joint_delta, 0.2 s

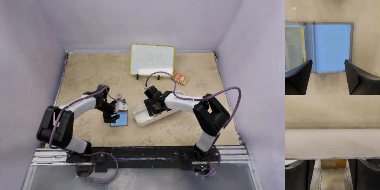R joints 44 100 57 -27 9 19, 253 -80 20, 34 11 -93, 39 -92 3, 62. L joints -18 85 43 -37 32 65, 217 166 33, -3 -56 -83, -100 -4 6, 63. Camera -159 13 957, 49 -1 -87, -1 -100 1

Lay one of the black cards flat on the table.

R499502497504497500501 L500500500500500500501
